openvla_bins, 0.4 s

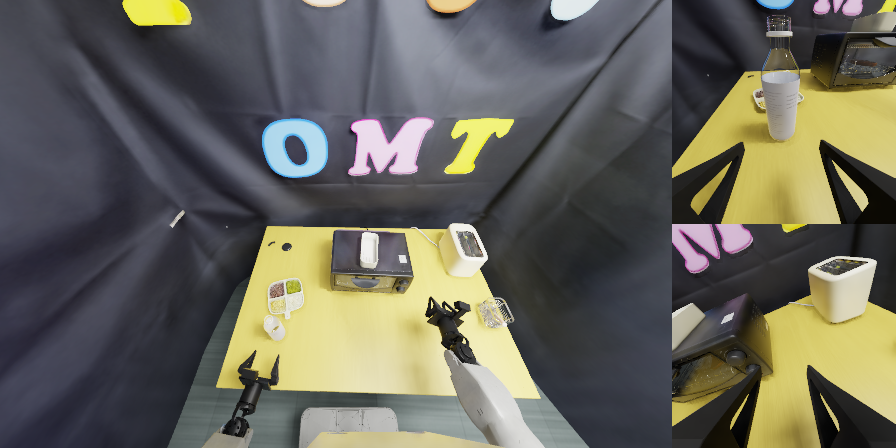R 390 299 823, 10 -49 87, 92 38 11, 54. L -259 489 793, 17 -59 79, 99 12 -11, 89. Base. Camera 995, 0 -66 -75

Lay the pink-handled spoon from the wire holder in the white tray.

160 134 114 103 139 120 156 128 128 128 128 128 128 255 128 128 128
